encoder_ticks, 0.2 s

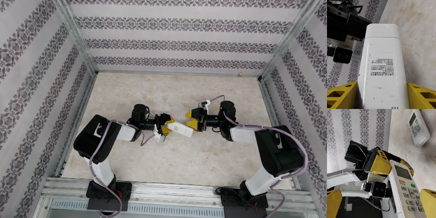R joints 17 101 40 39 -67 67, 308 -48 152, 7 99 -14, 7 -15 -99, 90. L joints -23 104 37 42 58 90, 300 31 104, 12 -96 -24, -40 17 -90, 53. Camera -88 45 872, 53 3 -85, 5 -100 -1
2246,3192,2508,2496,1280,2807,90,1791,3234,2469,2521,2710,3075,53

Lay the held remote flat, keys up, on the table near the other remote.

2233,3205,2471,2719,1215,3012,92,1786,3223,2467,2711,2827,3067,38
